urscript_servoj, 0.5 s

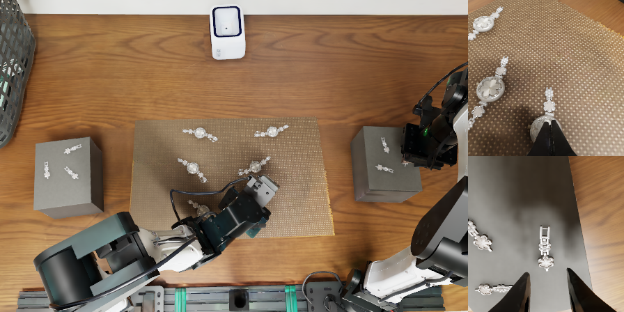R joints -26 99 78 -70 0 -9, 273 -379 125, -2 1 -100, -29 -96 0, 24. L joints -61 96 27 32 -14 -10, 221 -62 52, 59 -56 -58, -69 -72 0, 1. Camera -8 32 903, 36 -4 -93, -3 -100 3
servoj([-0.4508, 1.7252, 1.3531, -1.2267, -0.0041, -0.1506]) # right
rq_move(193) # right
servoj([-1.0646, 1.6695, 0.4763, 0.5507, -0.2399, -0.1744]) # left
rq_move(253) # left

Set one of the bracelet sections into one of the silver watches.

servoj([-0.4494, 1.7057, 1.3210, -1.2140, -0.0071, -0.1733]) # right
rq_move(194) # right
